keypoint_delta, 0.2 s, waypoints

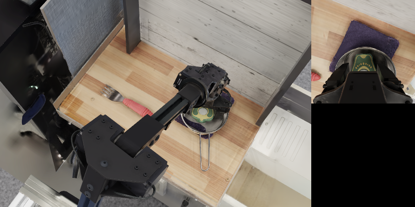R 96 742 295, 0 100 1, 98 0 -21, 53. Camera 771, 0 92 39, 100 0 0

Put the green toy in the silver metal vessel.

R500472500503499496494500499
